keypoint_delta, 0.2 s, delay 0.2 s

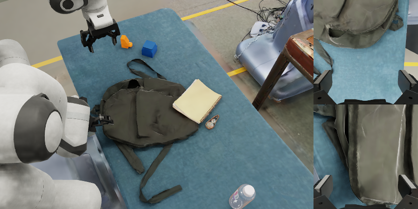R -221 960 515, 46 84 30, 86 -50 9, 85. L -211 751 757, -1 100 -1, -89 -1 -46, 85. Camera 1048, 0 84 54, 100 0 0

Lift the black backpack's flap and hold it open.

R525528515513492505487509496
